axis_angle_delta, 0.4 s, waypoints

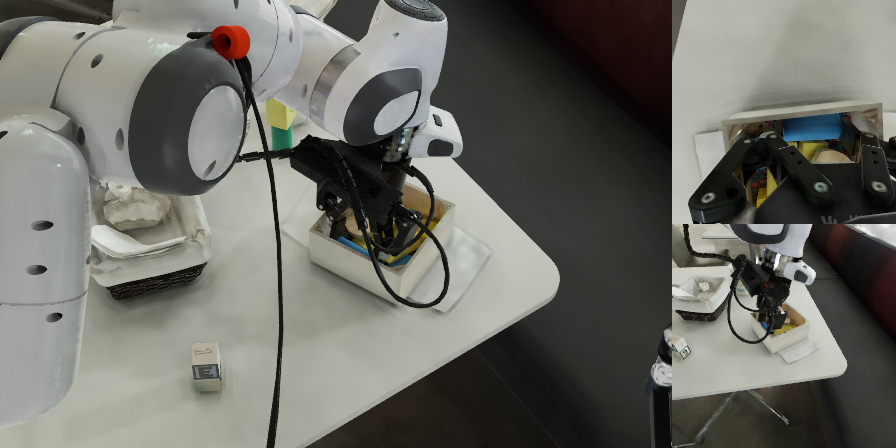R 469 -350 36, -18 19 -97, 72 69 0, 60. Camera -386 -210 1163, 62 -8 -78, -13 -99 0

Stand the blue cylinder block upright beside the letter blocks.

position: -0.1 -0.1 2.3; gripper: 2.0
